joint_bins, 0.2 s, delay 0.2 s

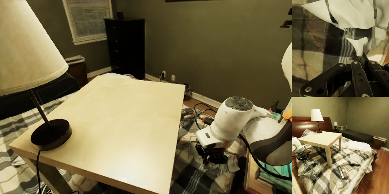R joints 75 24 -16 -153 34 177 -66, 271 299 208, 9 0 -100, -100 -1 -9, 9. Camera 267 732 818, 49 -66 -57, -82 -57 -4

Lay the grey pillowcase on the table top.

139 92 80 129 59 103 195 0
